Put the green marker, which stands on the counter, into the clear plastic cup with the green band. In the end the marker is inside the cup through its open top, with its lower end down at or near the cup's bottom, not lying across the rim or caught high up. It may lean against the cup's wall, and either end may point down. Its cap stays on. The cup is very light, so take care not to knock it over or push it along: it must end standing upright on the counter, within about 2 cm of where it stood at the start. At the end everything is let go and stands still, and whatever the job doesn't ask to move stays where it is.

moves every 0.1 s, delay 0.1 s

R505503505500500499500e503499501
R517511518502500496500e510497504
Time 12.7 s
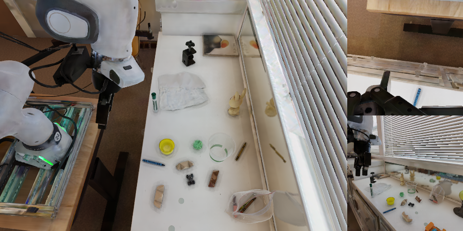C557 R447629337472593475493524597088e350539351

R534522539504500492500e520495508
R550535562506502488500e532492512
R558545580509503486500e543491515
R560551590512505485500e550491516
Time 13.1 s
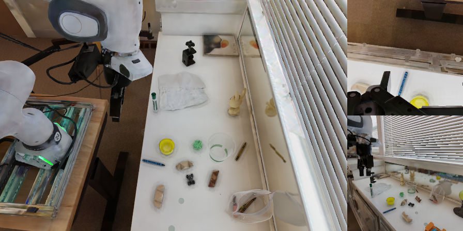C557 R459636351484597480494520598088e355538353

R555551593514507486500e552493514
R547546587515508488500e549495512
R537536574514509491500e542497509
R526524553511508494500e532498506
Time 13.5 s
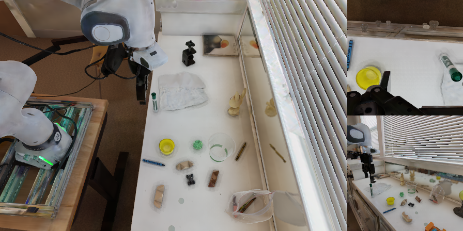C557 R473650378497600494501506600088e367536357

R517512530507506497500e520499503
R511503514504504499500
R509498507503503499500
R507496505502502500500
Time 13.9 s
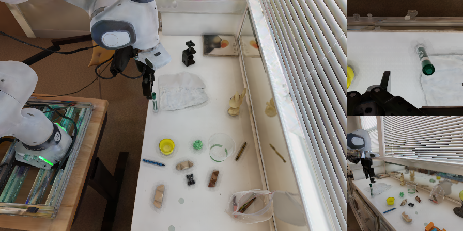C557 R476654385500600498504502600088e372536358

R506497505
R505497505
R504498504
R502499503
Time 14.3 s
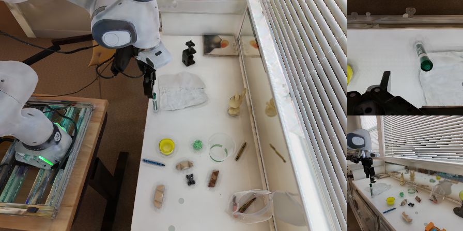C557 R477653386500600499505501600088e372536358

hold
hold
hold
R498500499
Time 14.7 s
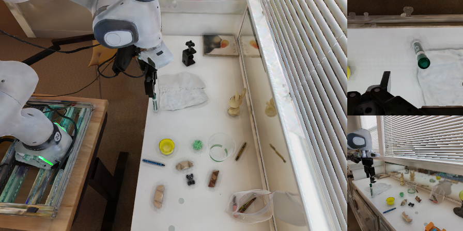C557 R478653386500600500505500600088e373536358

R498499499
R498499499
hold
hold
hold
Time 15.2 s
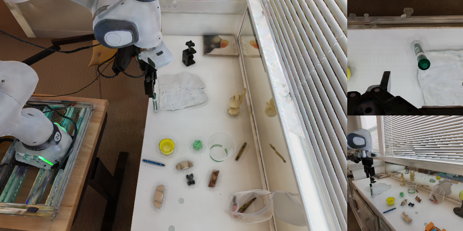C557 R477653386499600500505500600088e374536358

R500511500
R501520500
R501523500
R502527499
R502527498
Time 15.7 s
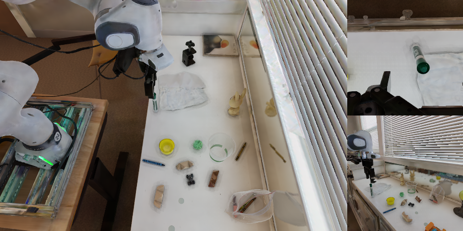C557 R477657387498600501506500600088e376536358

R503525497
R503522496499500497500
R503517496498499497500
R502515495498499497500
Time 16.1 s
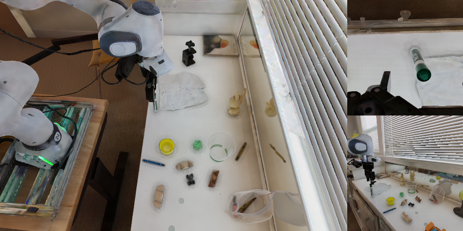C557 R477662387497600502507498600088e380536357

R502514495498499497500
R502515495498499497500
R502516495498499497500
R502514495498499497500
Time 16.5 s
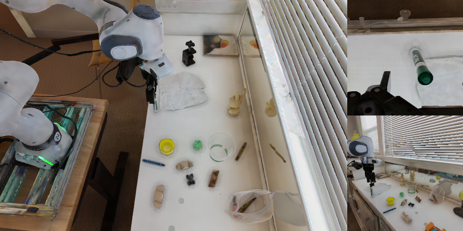C557 R477664387498600502507498600088e382536357

R501511496498499497500
R501508496498499497500
R501506496498498497500
R501506495498498497500
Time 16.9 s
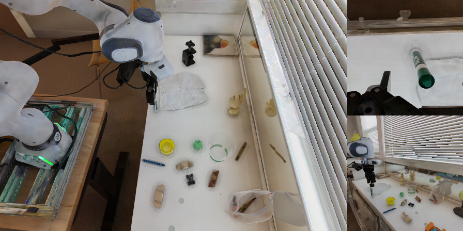C557 R477666387497600502507498600088e383536357

R501506495498498497500
R501505496498499498500
R500504497
hold
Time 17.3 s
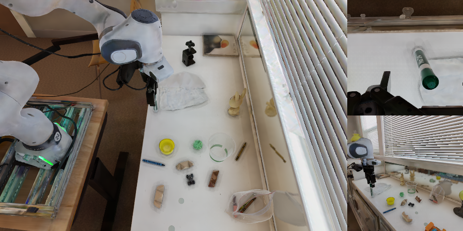C557 R477667386500600500506500600088e383536357

hold
hold
hold
hold
R500499501500500500460
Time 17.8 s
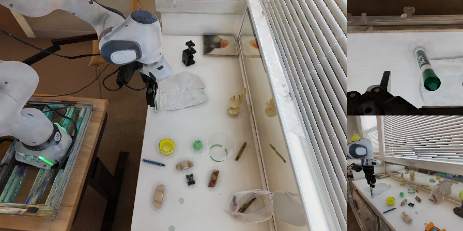C557 R477667386500600500506500600088e383536357

R500499501500500500460
R500499501500500500460
R501499501500500500460
R501499500500500500460
